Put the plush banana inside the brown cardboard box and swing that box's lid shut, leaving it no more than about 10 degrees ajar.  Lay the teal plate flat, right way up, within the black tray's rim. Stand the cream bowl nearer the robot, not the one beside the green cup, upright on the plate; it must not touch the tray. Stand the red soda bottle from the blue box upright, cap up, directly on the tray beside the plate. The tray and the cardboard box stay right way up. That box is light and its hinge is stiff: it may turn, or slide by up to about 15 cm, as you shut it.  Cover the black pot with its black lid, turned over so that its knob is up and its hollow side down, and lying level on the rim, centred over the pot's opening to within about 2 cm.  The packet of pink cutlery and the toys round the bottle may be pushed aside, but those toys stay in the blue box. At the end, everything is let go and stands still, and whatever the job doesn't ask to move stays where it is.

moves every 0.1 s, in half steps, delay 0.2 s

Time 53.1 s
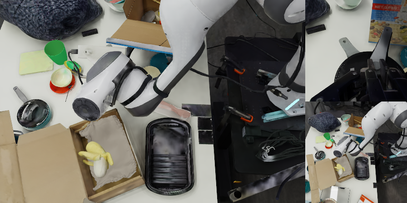C563 R467686393510557582599499489015e557580363

R501516498
R501514498
R501512498
R501512498
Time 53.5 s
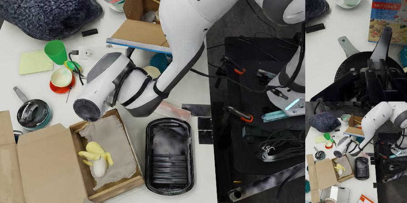C563 R468687393510557582599498489015e556580363

R501512498
R498510499
R498506499
R498506499
R500506500
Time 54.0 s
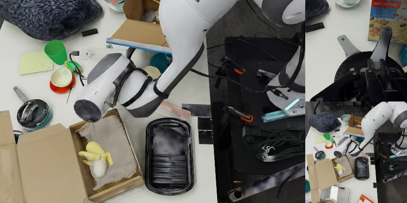C563 R468688393510557582599499489015e556580363

R498504499
R498504499500498500522
R498504499500498500522
R498504499499498502522
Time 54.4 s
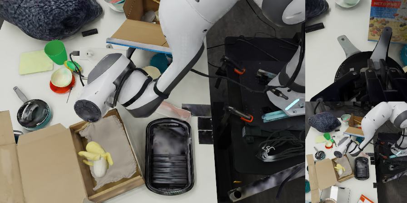C563 R468688393510557582599499488015e556580363

R501502503500500500513
hold
hold
hold
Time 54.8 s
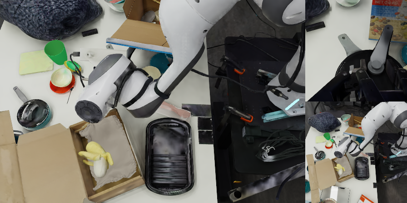C563 R468688392509557582599500489037e556580363

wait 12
R502486492
R503474486499500502500
R519456474497500510500
R537440461496502520500
R563436454492502532500
R584436454492502541500
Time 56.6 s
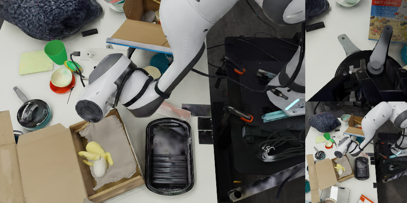C563 R468688392509557581599501489037e558579363

R584444466494500537500
R593452471493500539500
R597458472492498541500
R588462475493498539500
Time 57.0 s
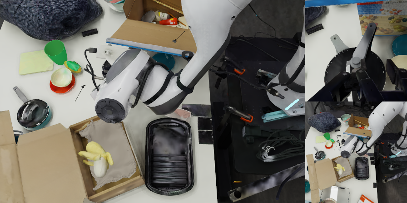C563 R477684386500562579598516487037e567569364

R593466475492498541493
R594468473491498543493
R588470475492498541495
R590478476491500543500
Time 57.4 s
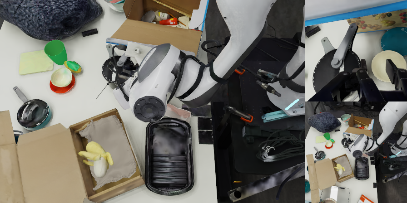C563 R489683382489565575594532486033e580560365

R590484476489500546500
R577486480489500542500
R574498485488500543500
R571506490484500546500
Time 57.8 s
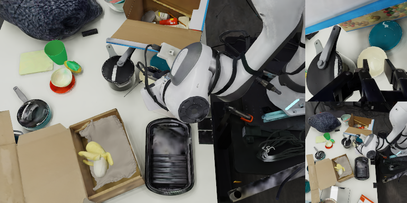C563 R503685378477566572587548484030e592555366

R554504493487500541500
R545516506486500543500
R533524518484500546500
R519520519485500540500
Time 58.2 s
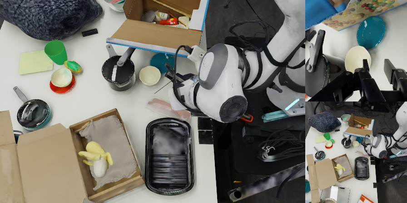C563 R514690377465566567577561480030e599552367

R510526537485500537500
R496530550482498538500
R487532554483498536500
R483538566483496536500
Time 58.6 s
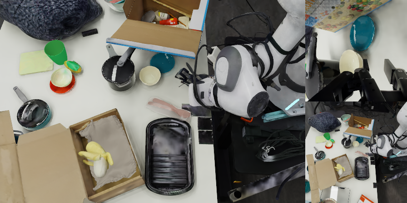C563 R520697381453563562565572476030e600552368

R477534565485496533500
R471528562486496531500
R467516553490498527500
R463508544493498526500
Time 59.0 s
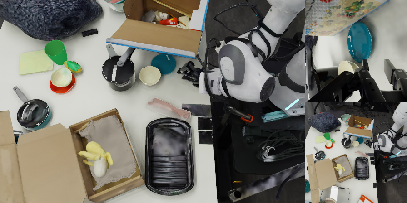C563 R522704390442561554555578471030e594554370

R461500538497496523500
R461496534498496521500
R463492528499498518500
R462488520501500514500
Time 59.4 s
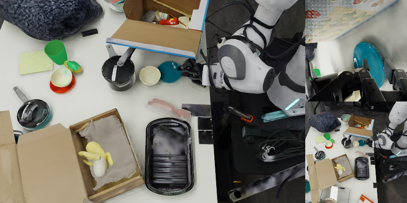C563 R522709396437559550550580468030e588556372

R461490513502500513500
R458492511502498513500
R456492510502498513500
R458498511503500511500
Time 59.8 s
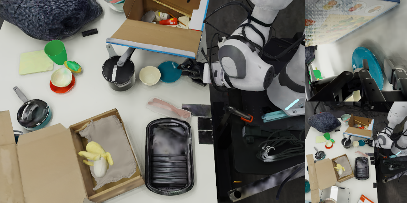C563 R523710398436559549548581467030e586557373

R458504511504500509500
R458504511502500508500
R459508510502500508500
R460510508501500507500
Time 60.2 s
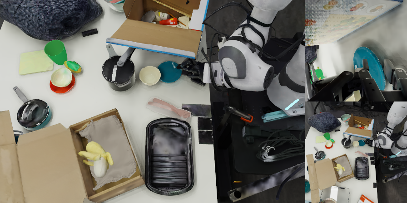C563 R522710398434557549547582467030e585557373

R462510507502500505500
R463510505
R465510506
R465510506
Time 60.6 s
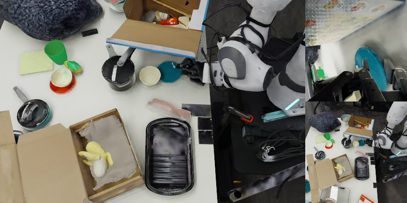C563 R521710399434556549546583468030e584558373

R465510506
R465510506
R465510506
R465510506
R469510504
R473508504
R486506501502504505500
R497504501502504505500
R508500493502510505500
R520494488501516503500
R520486472501524503500
R516480458501528503500
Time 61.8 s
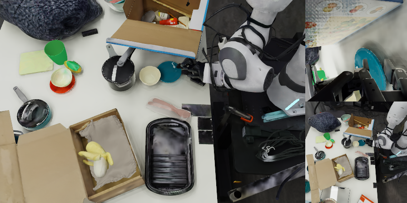C563 R522710399434556551544583466030e584558373

R499478447504530502500
R483476443504528502500
R467474451503522504500
R453474461504518505500
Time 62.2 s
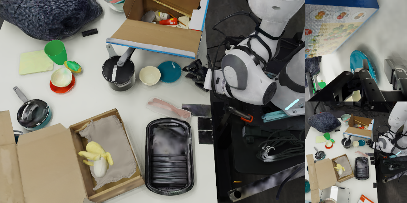C563 R528710394444557560539582459030e585557369

R448478470504514505500
R450482475504512505500
R451486476504510505500
R455486478505508503500
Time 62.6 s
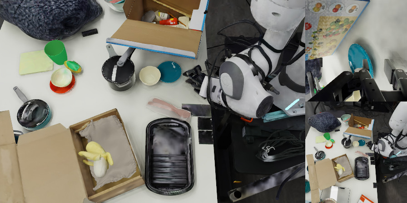C563 R527709389450557565535582455030e585557366

R454486480507508504500
R452486479507508504500
R455484483507506504500
R459484487507504504500
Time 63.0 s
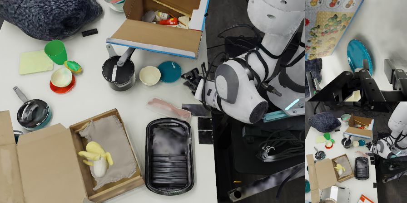C563 R525709386453558567533582453030e584558365

R464482492509502505500
R466482495509502505500
R466480495509500505500
R466480495509500505500
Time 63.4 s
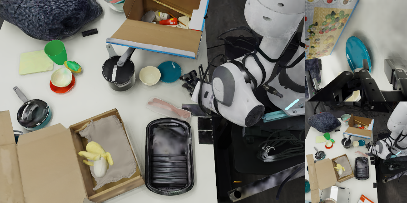C563 R524710385455558568533581452030e582559365

R472484494507500504500
R481490497
R492496498
hold
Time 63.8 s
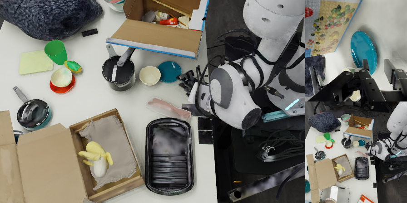C563 R521707384454555569531583455030e582559364

hold
hold
hold
hold
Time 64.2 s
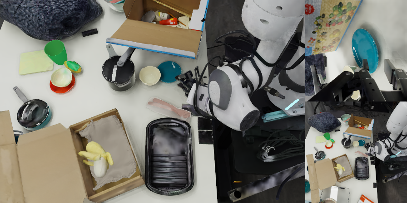C563 R520707384454554570531584455030e581560364

R501502503
R501504503
R499510506
R498516508
R494520511
R492522511
R486520513
R484516517
R483512518
